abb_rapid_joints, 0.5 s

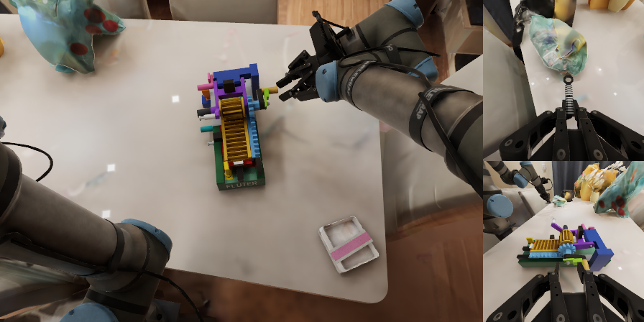R joints -67 -124 -90 -46 142 -78, 604 38 156, -21 79 -58, 97 25 0, 40. L joints -7 -94 -140 -10 79 9, 245 739 80, 27 41 -87, 93 -36 12, 18. Camera 84 12 758, 45 15 -88, 16 -98 -8
T_ROB_R: MoveAbsJ [-66.9,-123.8,-90.4,-46.5,142.4,-78.2], vmax, fine, tool0;
T_ROB_R: g_MoveTo 40.2;
T_ROB_L: MoveAbsJ [-7.2,-94.2,-139.9,-10.2,78.8,9.5], vmax, fine, tool0;
T_ROB_L: g_MoveTo 17.7;

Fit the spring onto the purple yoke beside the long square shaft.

T_ROB_R: g_MoveTo 39.9;
T_ROB_L: MoveAbsJ [-8.7,-80.1,-135.5,-39.4,72.1,6.7], vmax, fine, tool0;
T_ROB_L: g_MoveTo 0.4;
